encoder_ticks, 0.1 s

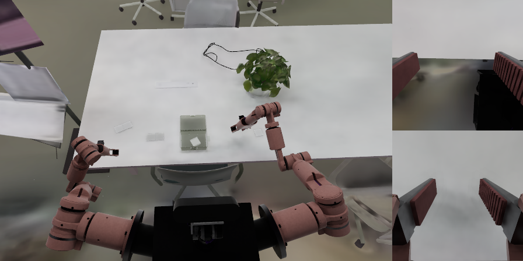R joints -48 82 93 -77 17 101 3, 549 -251 64, 27 11 -96, 20 -98 -5, 52. L joints -111 -74 100 -140 -29 137 -48, 385 453 140, 27 2 -96, 2 -100 -2, 81. Camera -112 32 1236, 49 -3 -87, -5 -100 1
1497,2986,3110,1167,2238,3201,2077,52,789,1201,3182,455,1714,3602,1499,81

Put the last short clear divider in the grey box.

1477,2925,3148,1170,2254,3210,2061,51,789,1201,3182,455,1714,3602,1499,81
